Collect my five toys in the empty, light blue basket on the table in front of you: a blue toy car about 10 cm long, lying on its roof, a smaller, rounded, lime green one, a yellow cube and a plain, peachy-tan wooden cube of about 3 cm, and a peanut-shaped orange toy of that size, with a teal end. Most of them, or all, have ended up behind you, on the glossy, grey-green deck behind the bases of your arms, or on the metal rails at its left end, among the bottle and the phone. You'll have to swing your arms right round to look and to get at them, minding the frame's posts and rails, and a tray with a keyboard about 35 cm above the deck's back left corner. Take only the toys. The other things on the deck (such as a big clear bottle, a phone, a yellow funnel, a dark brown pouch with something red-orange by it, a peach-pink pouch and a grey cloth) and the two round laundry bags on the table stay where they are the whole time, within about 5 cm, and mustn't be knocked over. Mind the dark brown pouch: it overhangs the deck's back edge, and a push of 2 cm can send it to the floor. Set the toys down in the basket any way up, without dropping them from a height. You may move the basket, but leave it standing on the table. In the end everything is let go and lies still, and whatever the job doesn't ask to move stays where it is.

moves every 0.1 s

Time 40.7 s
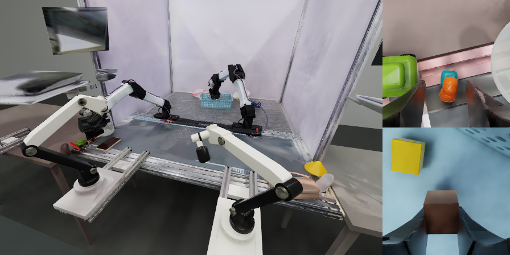C528 R553636639486587547595498533028 L347633468427553543552502586040

R499509503 L500513505502501496500
R499507503 L502513504502501496500
R499505503 L503511504503500496500
R499504504 L504511504503500496500
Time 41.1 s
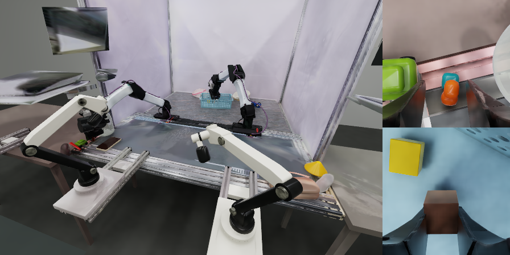C528 R553637639486587546595498533028 L347633468427553543552503585040

R499504503 L503511504503500496500
R499504503 L503511504503500496500
R500504503 L503510503502500496500
R500503502 L502506503501500497500
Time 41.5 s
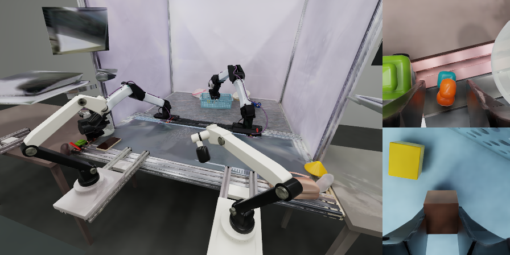C528 R552638640486587547595498533028 L347636469428554544552499585040

R501502501 L501501501
hold
L500498500
L500498499
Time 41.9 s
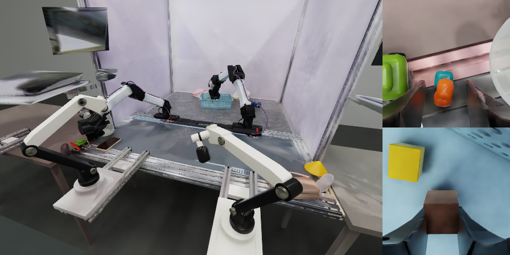C528 R552638640485587547595499533028 L348637470429555545552498585040

L500498499
L500498499
L500498499
hold
L500498500
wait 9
R500498500499500499517 L500498500500500500460
R500498500499500499517 L500498500500500500460
R500499500499500499516 L500498500500500500473
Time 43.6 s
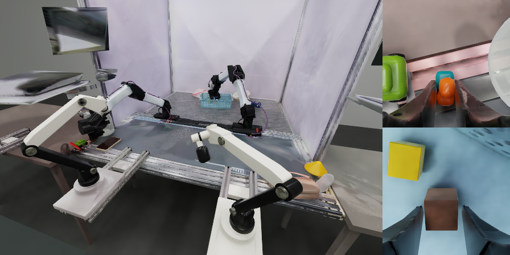C528 R552638640485587546594499533043 L347636470429554545552498585017

R500498502 L500500499500500499483
R500498503 L500500499500500500483
R500498503 L500500499500500500483
hold
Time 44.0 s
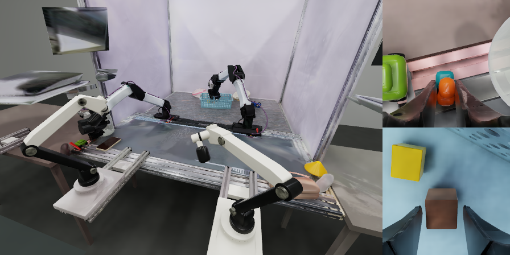C528 R552637640485587547594499533044 L348636470429555545552498585017

R501499497 L503495499501500499490
R502494495 L506490500
R507482492497499499500 L516481500503500498490
R511470489497498498500 L523475500503501497490
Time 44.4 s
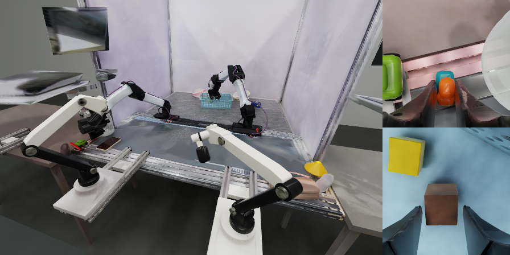C528 R553637638486589544594498533044 L349635471431555547553495585017

R517460490498496497500 L535472500502502497490
R522456492500495497500 L545473499501502497490
R522456494501495498500 L546482502502501496490
R523456496503494499514 L547486510501503496490
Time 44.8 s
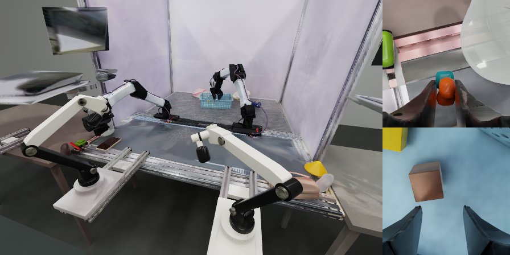C528 R559631637489591540593496536045 L359628470432556548554493584017

R522457496503493499514 L546490518501504496490
R523461494502492498511 L547492523501506496490
R524462494502492498521 L545492526500506495490
R525463493502491498520 L544491528498507495490
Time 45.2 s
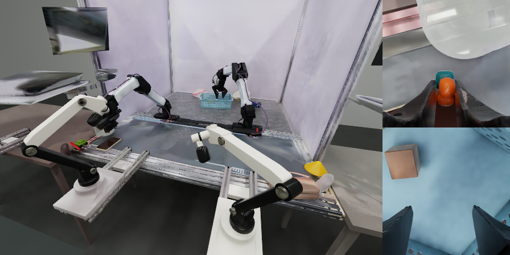C528 R567626636489592538591494540069 L371625477437558551557490582017

R526464492502491498514 L542492532498507495490
R526465493502491499508 L536491536496508494490
R526465493502491499507 L532491538495509493490
R526466493501491499506 L529493539494509492490
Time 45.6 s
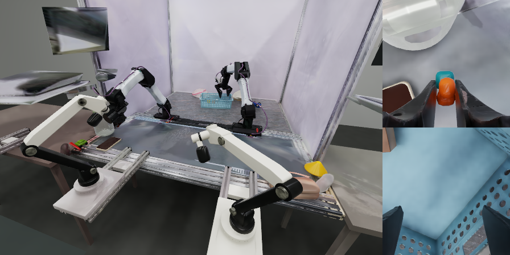C528 R576622635490593535589493546083 L382622488444563553562489578018

R527469492501491500500 L524494541493509491490
R527470492501491500500 L521496542492509491490
R527473491500491500500 L518497543492509490490
R527474491500492501500 L519499542492508490490
